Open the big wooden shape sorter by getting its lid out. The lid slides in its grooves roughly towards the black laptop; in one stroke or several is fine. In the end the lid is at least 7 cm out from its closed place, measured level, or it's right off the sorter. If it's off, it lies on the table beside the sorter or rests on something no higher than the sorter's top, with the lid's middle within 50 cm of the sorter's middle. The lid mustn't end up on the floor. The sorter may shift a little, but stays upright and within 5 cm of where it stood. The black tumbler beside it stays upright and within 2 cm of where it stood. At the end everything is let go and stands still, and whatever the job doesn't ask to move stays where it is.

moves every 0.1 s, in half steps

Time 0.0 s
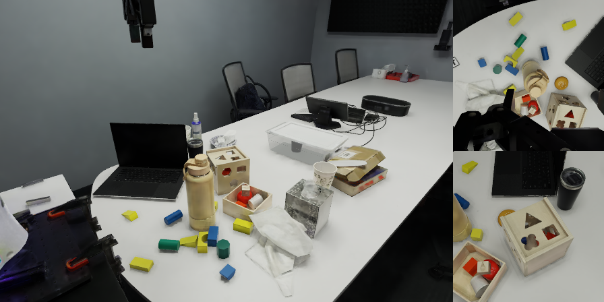C527 R456514409494600504447494585088e361446339

R511516520500502500460
R520534539500502500460
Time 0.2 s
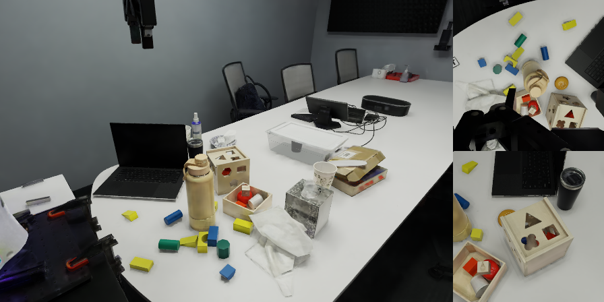C527 R456515409495600504447494584079e361446340

R538560571500504498460
R548580596498506500460
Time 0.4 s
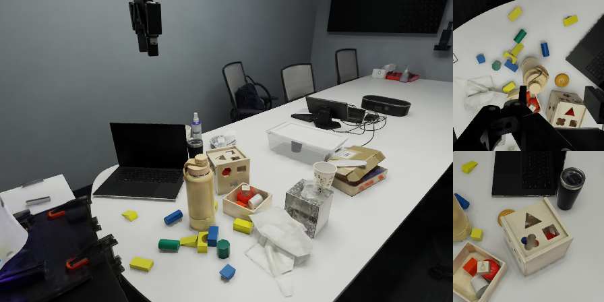C527 R459518413496600504447495584059e364445342

R557600618498510500460
R564608632498510500460
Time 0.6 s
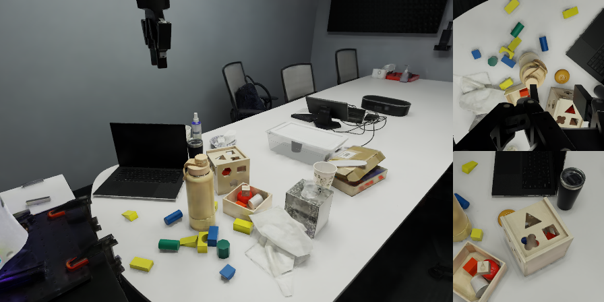C527 R463526421497600503448496585038e370444348

R571610639498512500460
R573610640500512502467
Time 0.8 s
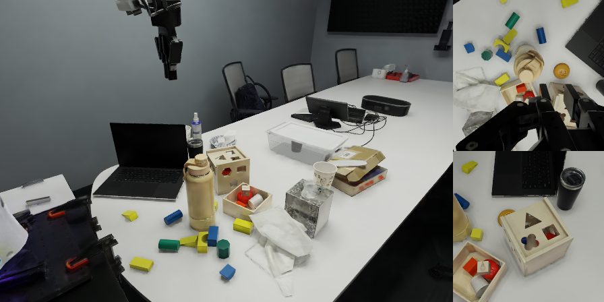C527 R467535430497600502449497586017e378444355

R577610642500512502478
R577610642500512502488
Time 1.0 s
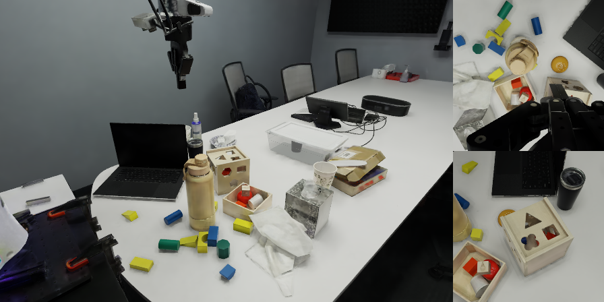C527 R472544440497600502451497587001e387445363

R577612642500512500500
R577614642500512500500
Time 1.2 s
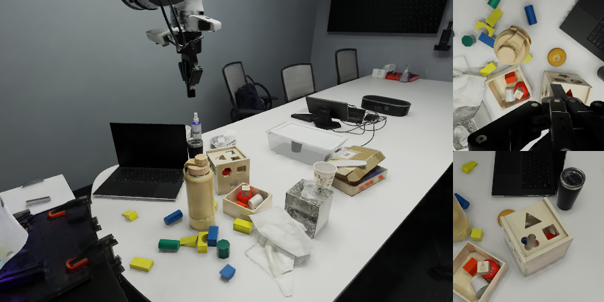C527 R477552449498600502452497588001e395448371

R579616641498512500500
R581616639498512498500
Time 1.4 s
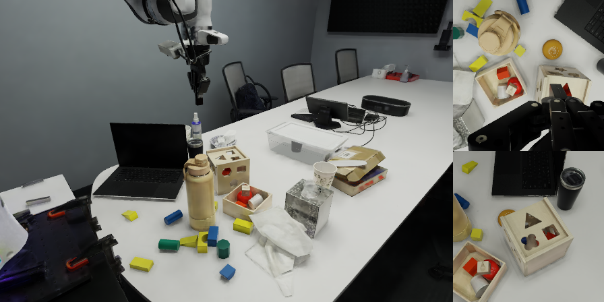C527 R481561459497600502454497589000e403453379

R583620637498512498500
R583622637497512496500
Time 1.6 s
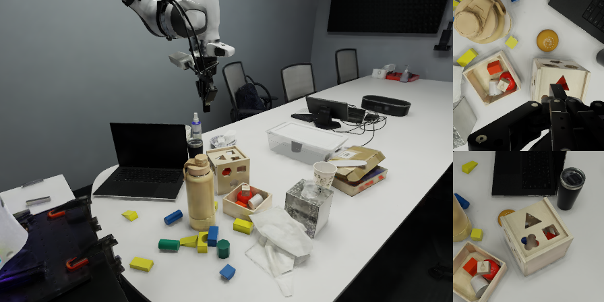C527 R486570468497600502456497590001e410460387

R582626633497512496500
R582628633497512496500
